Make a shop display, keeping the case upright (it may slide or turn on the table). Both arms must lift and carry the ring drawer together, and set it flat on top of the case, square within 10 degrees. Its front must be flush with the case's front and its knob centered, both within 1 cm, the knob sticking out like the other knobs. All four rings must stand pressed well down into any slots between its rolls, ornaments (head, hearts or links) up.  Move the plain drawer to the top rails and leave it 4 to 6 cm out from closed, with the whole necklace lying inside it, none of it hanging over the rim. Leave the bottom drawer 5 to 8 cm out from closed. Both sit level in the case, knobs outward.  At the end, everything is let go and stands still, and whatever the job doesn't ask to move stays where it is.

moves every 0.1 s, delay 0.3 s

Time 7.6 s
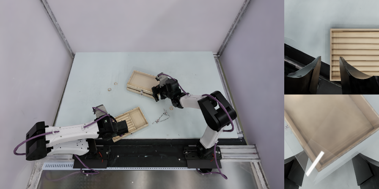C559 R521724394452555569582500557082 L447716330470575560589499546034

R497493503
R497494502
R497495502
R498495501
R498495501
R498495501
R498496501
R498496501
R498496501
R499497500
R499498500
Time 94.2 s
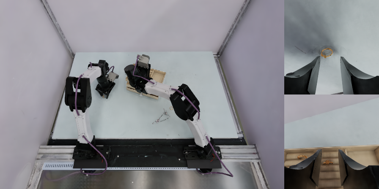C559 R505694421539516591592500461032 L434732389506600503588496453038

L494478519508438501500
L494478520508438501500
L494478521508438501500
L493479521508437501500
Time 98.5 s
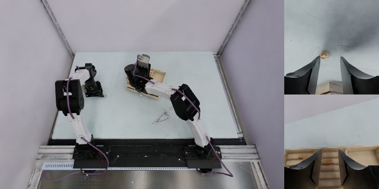C559 R505693421538516591592501461032 L427731392498600501472499596038

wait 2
R501488499498500498500 L502502498500504500500
R503477497496500497500 L504502497500509500500
R506476489492499497500 L505503496500509500500
R509476483489498500500 L507505495500508500500
R514481472483497504500 L507506494500506500500
R517486466478496507500 L506508493499504500500
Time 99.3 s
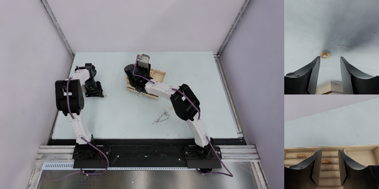C559 R505693420538517591592498461032 L427731392498600500474499597038

R521492455470494510500 L504508493
R524497446464493512500 L503507495
R532499437458493515500 L502506495
R539498432455493517500 L502506496
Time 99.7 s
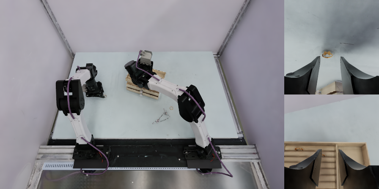C559 R507687414534531589594495466032 L428732391498600500481500598038

R545503432455493518509 L502506496
R545508432456493518509 L502506496
R542524438460493516510 L502505497
R539541444462493513500 L502502499
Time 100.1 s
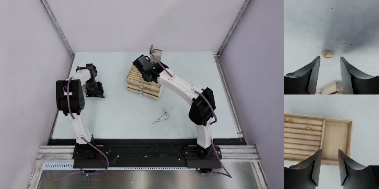C559 R516684399520564574597498476033 L429732390498600500481500598038

R534560456469494509505
R529568469476496507500
R522573474484497504500
R515571480491497503500
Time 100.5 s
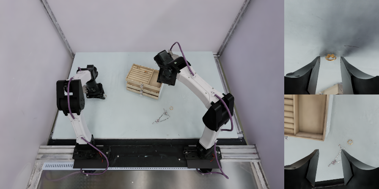C559 R531688383506587548597506477044 L429733389498600499482501598038

R508563485496497502500
R505554491498498501500
R503539498499499501500
R503530500499500500500
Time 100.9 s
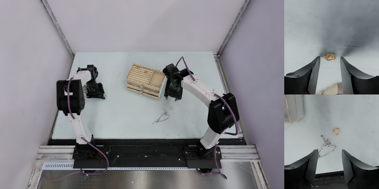C559 R540712371505596527597501478046 L429734390498600499482500598038

R503520502
R503515501
R503511501497500499500
R504510500496500499500
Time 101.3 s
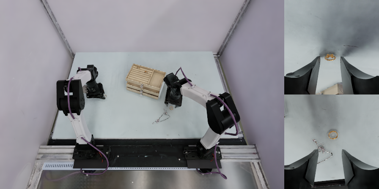C559 R542724368504596526598502479046 L429734390498600499482500598038

R505510498496500498500
R505511498495500498500
R504510498496500498500
R503506498497500498500
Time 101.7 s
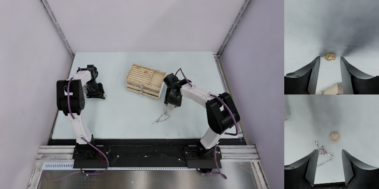C559 R541724369503596528598503479046 L429734390498600499482500598038

R501501499
hold
hold
hold
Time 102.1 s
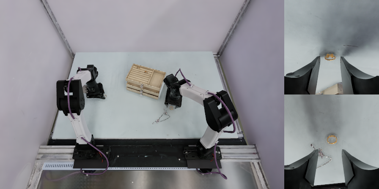C559 R542727368505597524598501478046 L429733390498600500482500598038

hold
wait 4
R500498501
R499498502
R499498502
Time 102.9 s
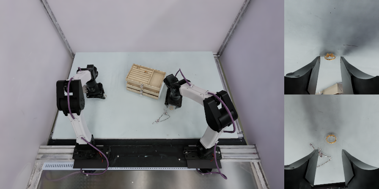C559 R542727368505597523598500478046 L429733390498600500482500598038

R499504508497499502500 L500502500
R499511513492499504500 L500504501501500500500
R501518512492499504500 L500506500
R504524506492500503500 L500507500500500500500
R503521496494499502500 L499504504
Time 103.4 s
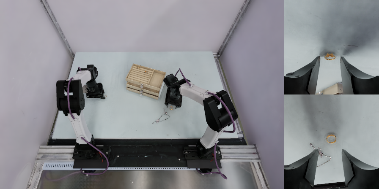C559 R542727369505597523598500479046 L429733389498600500482500598038

R500517495496499502500 L499502507
R499513496498499502500 L499502507
R500511496 L499502507
R501510496 L499502507
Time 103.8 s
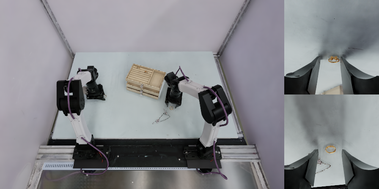C559 R543732371504599516598499478046 L429735388498600498482502598038

R501510495 L499501506
R501509494 L499502505
R501508495 L499502503
R501505498 L500501502
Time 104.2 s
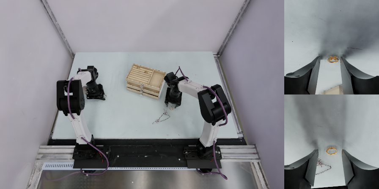C559 R543733372503599516598500478046 L429735388498600499482501598038

R500504499
R500504499
R500504499
R500504499
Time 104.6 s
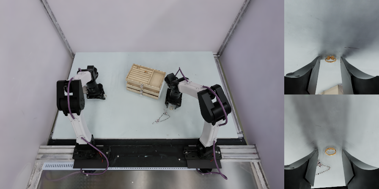C559 R543734371503599515598500479046 L429735389498600500482499598038

R500504499
R500504499
R500504499
R500504499
R500504499
R500504499
R500504499
R500503499499500500467 L500500499500500500475
R500502499499500500467 L500500499500500500475
R500502499499500501476 L500500500500500500482
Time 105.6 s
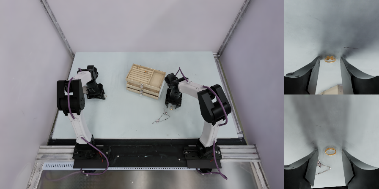C559 R543734371503599515598501479046 L429735389498600500482499598038

R499502500500501501493 L500500500500500500493
R499502500500501501493 L500500494497500500493
R499502500500501501493 L500500488495500500493
R501502495498501500490 L500489483493500500490
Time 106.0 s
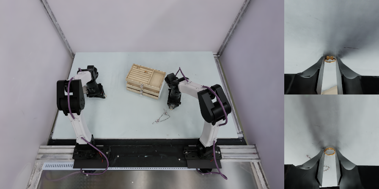C559 R544734370503599514598500479021 L429735389498600500482499598021

R503502489495501499490 L500478479491499500490
R502492492496504499490 L496459478490503505490
R501482494498508499490 L492442480491507509490
R500477497499518500490 L500427495496520517490
R498472502501528501490 L509417507499532524490
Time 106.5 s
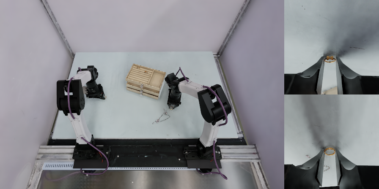C559 R544734370502599514598500479021 L429734387498600496482504598021

R497473508504536502490 L519419517503541529490
R499476509505541502490 L522429519504544532490
R501482510506536502490 L519448517505543534490
R502487511507530501490 L518457521507543536490
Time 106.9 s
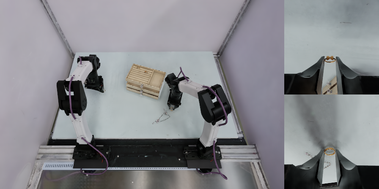C559 R544733368505599510594499466021 L433712392485599499500501600021

R504496507505520499490 L522456528514542534490
R506505501503513497490 L527450536520543532490
R507506499502509497490 L531448538525542529490
R507505499501506497490 L535444540530542526490
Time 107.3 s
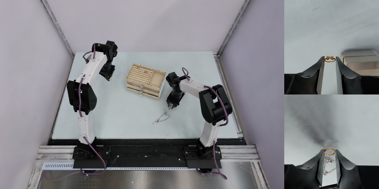C559 R543732370505599510580502440021 L446694401465591522544496590021

R506501502502505497490 L535439536534540521490
R505499503502504497490 L535434530536539517490
R506499502502503497518 L535432528539537512490
R506498502501503497518 L536433528540536508490
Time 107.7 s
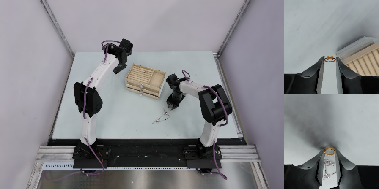C559 R543734369506599509576502435021 L458687409462577552580499560021

R509499496499503496515 L539438527541536504490
R513499488495503493500 L545439525541538501490
R511489488495497494500 L549441521543540497490
R508479489495492496500 L552438517545542494490
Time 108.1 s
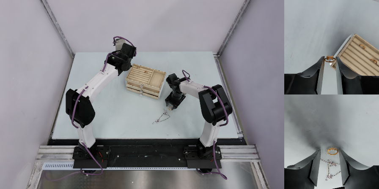C559 R542734370504599511575504435037 L468677413480556581597499525021

R506473492493482499500 L539458516539535493490
R502467500494473504500 L525476517534527493490
R500473507494468507500 L518493517527517493490
R500483507491466508500 L520504516521511493490
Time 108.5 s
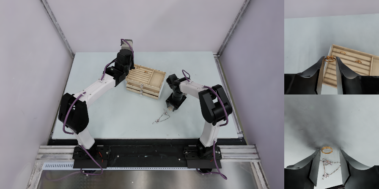C559 R544733368507600506577499436037 L480673418513533594599498487021

R499498507490470506500 L521520512514508495490
R496506509491474505500 L516535506509505497490
R497509503493482503500 L509534500505504498490
R497508499495488502500 L507526498505503498490
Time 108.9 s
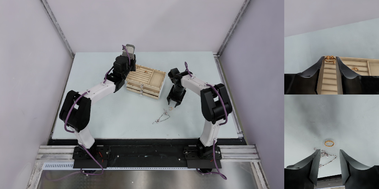C559 R544728371500600504590501457037 L484679423528517594596499471021

R498502497497493502500 L506505498506502497490
R497497499498495502500 L506491499508502496490
R497495500499497502500 L506484499508502496490
R497495500499497502500 L505484499507502496490
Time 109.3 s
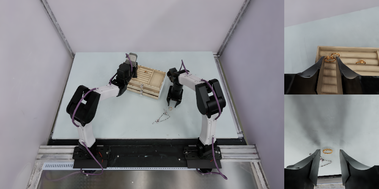C559 R544733372499600496596500472037 L486695423530520593595501469021

R497495500 L505487498506502497490
R497495500 L505488498506502497490
R498495501 L504488498506501497490
R498496501 L503489499505501497490
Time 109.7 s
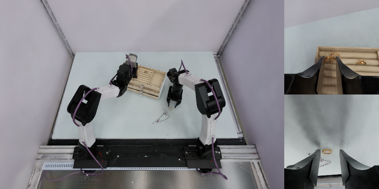C559 R544733372499600495597500474037 L486695424531518593595500469021

R499497501 L502489500504500498490
L501492501
L500495500
L499497500
